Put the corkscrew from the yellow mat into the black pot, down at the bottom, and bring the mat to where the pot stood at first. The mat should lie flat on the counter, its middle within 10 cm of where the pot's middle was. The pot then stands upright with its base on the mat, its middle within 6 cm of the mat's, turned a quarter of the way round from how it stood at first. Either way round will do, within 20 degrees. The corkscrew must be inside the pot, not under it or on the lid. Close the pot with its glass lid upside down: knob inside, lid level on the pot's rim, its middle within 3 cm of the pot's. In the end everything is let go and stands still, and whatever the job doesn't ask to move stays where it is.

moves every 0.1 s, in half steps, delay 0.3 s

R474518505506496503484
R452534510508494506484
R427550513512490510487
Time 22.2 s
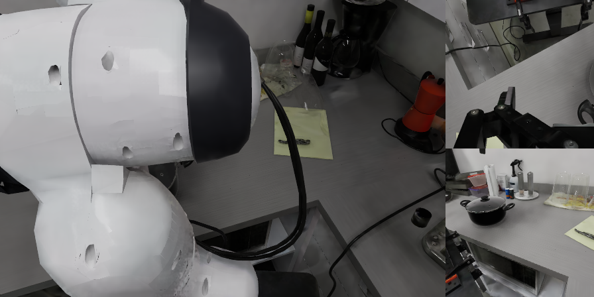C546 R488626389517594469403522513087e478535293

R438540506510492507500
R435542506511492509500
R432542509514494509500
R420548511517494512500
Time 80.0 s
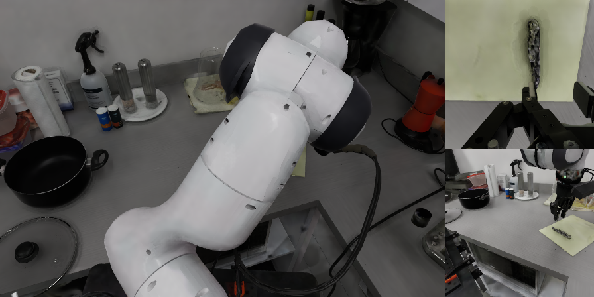C546 R539697438493600501482500402046e524569339

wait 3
R514524506500494508500
R529550514501490516500
R538562517501488518500
R535572514499490517500
R524568514499494514500
R511558515500494511500
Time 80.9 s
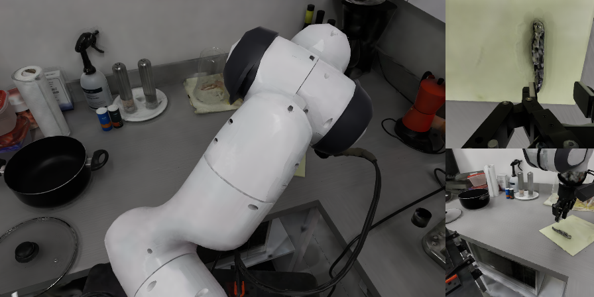C546 R542700440489599502486501401046e526573340

R502544514500496508500
R501532513498496507500
R501522510497496506500
R501512507
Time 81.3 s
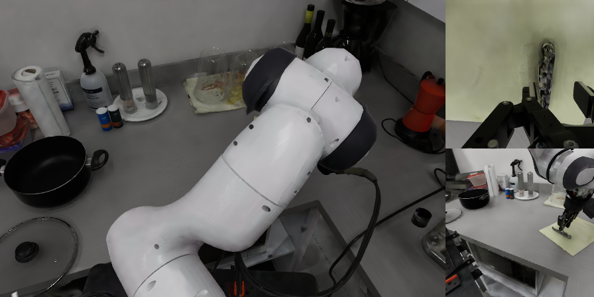C546 R546711441483599503489501401046e531582342

R497510506
R496510504
R494514503
R493514501
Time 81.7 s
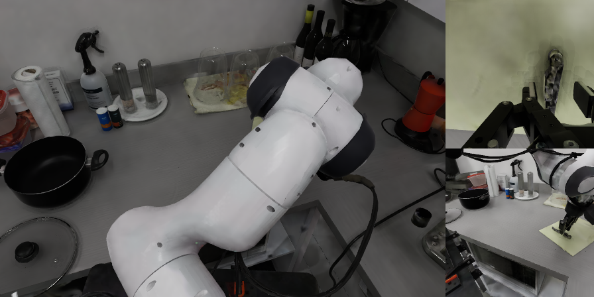C546 R547714441482598503490501401046e533586343

R494514503
R496508501
R497504503
R497500503
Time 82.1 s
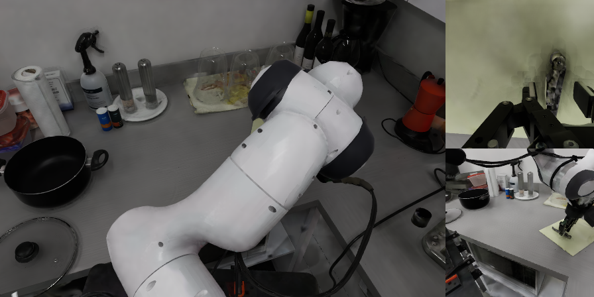C546 R546716441481598502490500401046e533588343

R497498503
R497498503
R497498503
hold
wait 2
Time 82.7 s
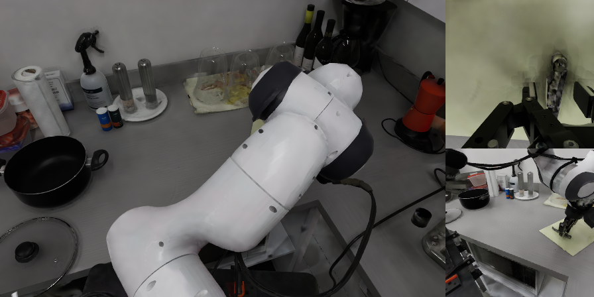C546 R546717442480598502490500401046e534588344

R503502497
R506504497
R506504497
R504502499
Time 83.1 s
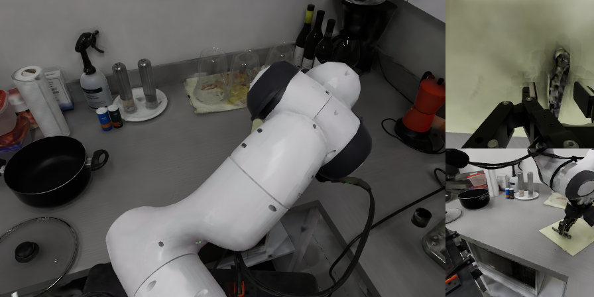C546 R545716442480598501491500400046e533588344

R503502497
hold
hold
R500500500501502499460
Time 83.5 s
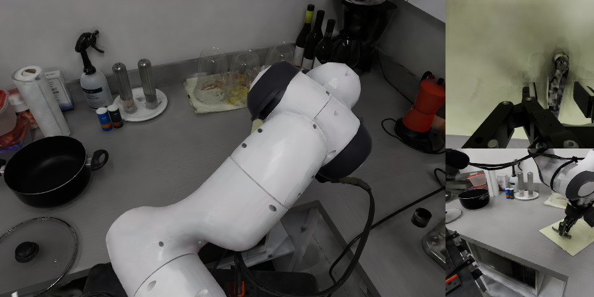C546 R546717442480598501491499400046e533589344

R500500500501502499460
R500498500501502499460
R500498500501502499468
R499498501501502499478
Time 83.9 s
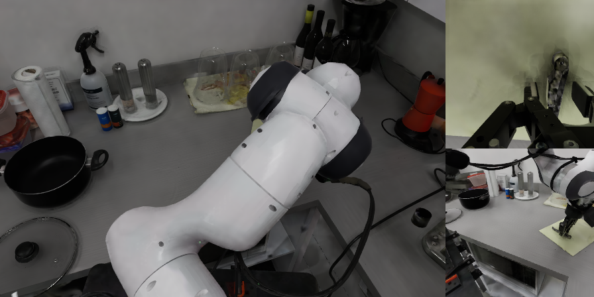C546 R546717442481598501491499400032e533589344

R499498501501502499481
R499498501501502499481
R499500499500500500481
hold
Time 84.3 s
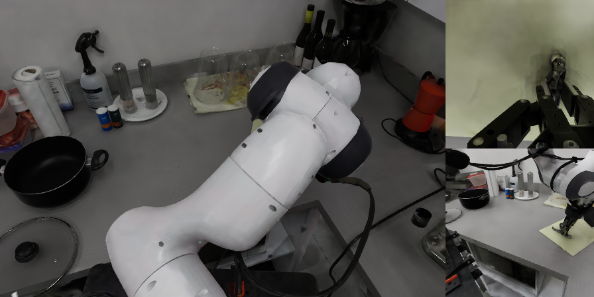C546 R546717442481598501490499400019e533589344

R499500496
R499500496
R499500496
R499500496
R499500496
R499500496
R499500496
R499500496
R499498496
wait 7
R500478500
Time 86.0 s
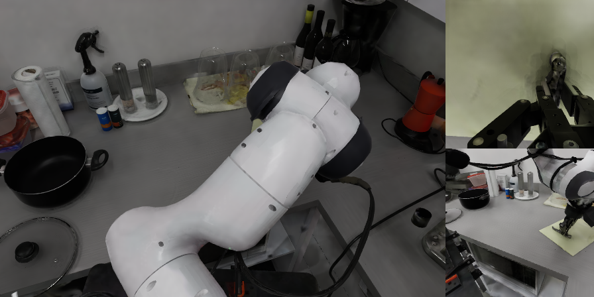C546 R546717442481598501490499400018e533588344

R501456501
R510446505501508501490
R514442509501518501490
R522456515500534503490
R528472518500546503490
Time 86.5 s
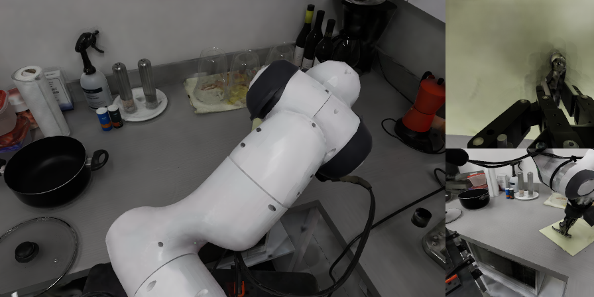C546 R546715442482598501490499400018e533587344

R532486522500554503490
R537492528501558504490
R543494537503560503490
R547494544504562502490
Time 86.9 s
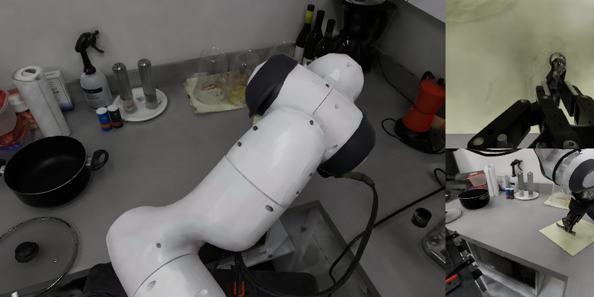C546 R551710442483598504474499404018e532584343

R546496550503562500490
R545498551503560500490
R543498555503560500490
R543502555504560502490
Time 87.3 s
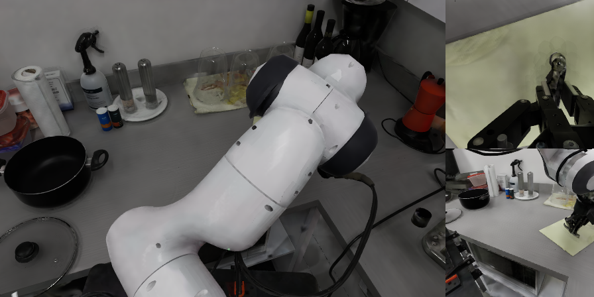C546 R557709443484598508447499415018e532584343

R545504557504562502490
R546508555504562502490
R547510557504562502490
R546512558504560502490
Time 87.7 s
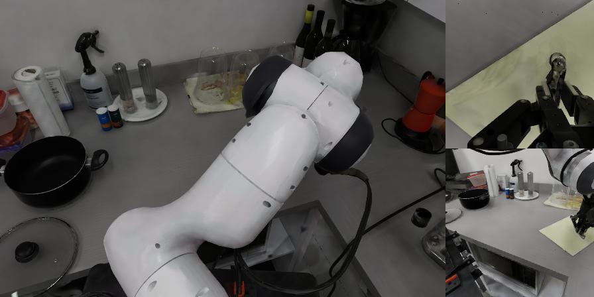C546 R564708446488599512426499433018e531585344

R546514558506560500490
R546514558506560500490
R546516558506560500490
R546516558504560502490
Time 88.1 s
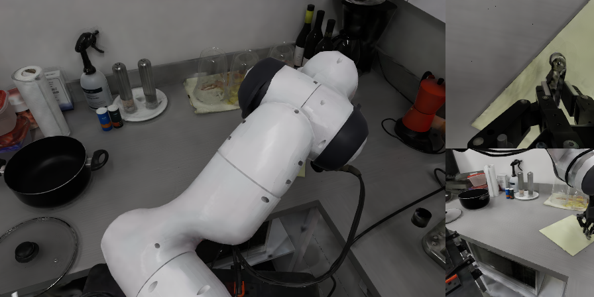C546 R571708449493599515410500457018e530587347

R547516557506560503490
R547516557504560502490
R546518555504560502490
R545518554504558502490
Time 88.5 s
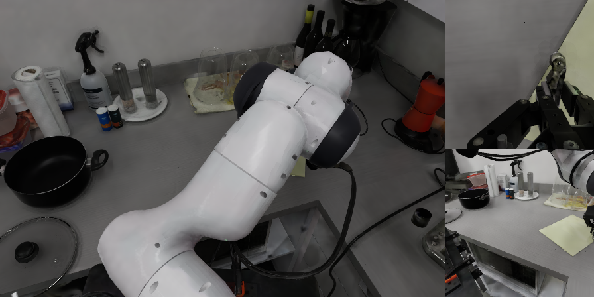C546 R578708453498599517401500484018e528590349

R529518546503544503490
R518528540503530503490
R510536534503520503490
R507540529501516504490
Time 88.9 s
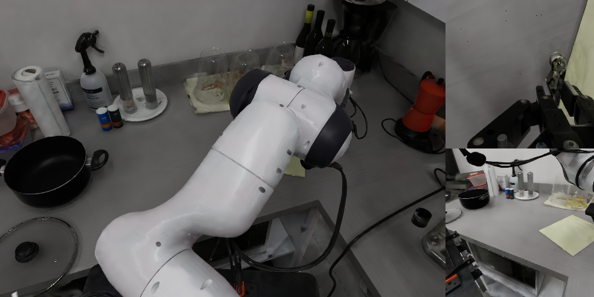C546 R584708456503598518401501511018e527594352

R505542526500514503490
R505540526500512503490
R502536526501510501490
R502534526503510503490
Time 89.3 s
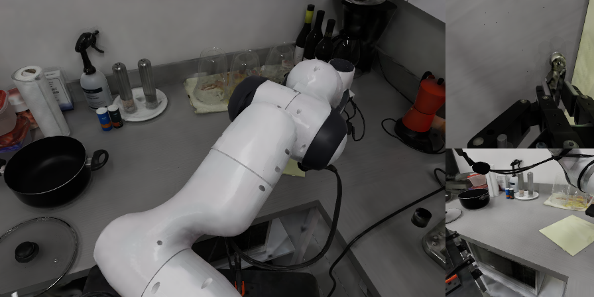C546 R586711458504598518402501518018e527598354

R502532526503510503490
R502526526503508503490
R501522524501508501490
R499518523501506501490
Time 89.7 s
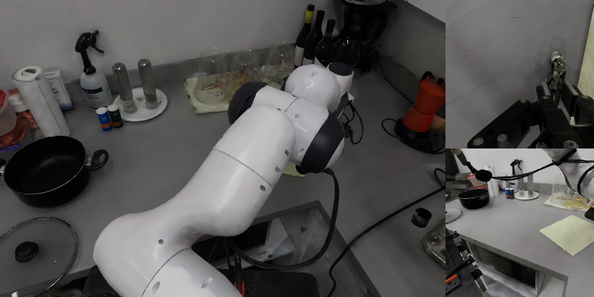C546 R587714458505598518402501521018e527601355

R498516521501506501490
R498516521501506501490
R496516520501506504490
R499514520
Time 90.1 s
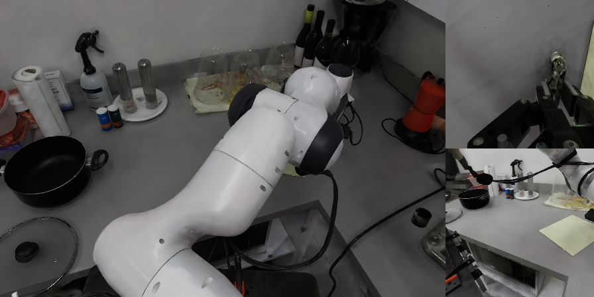C546 R587714459505598518402501522018e527603355

R505502520
R511492517
R510490510
R508492506
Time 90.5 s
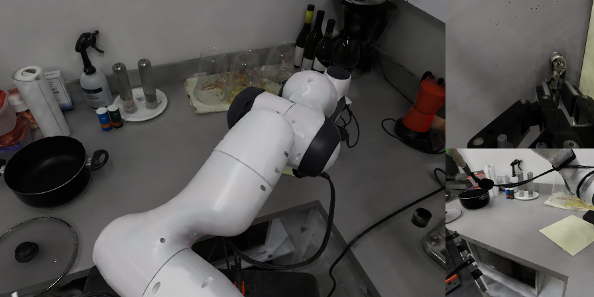C546 R585717460503598517403499524018e526606356

R504492502
R501494499
R500496497
R499496496
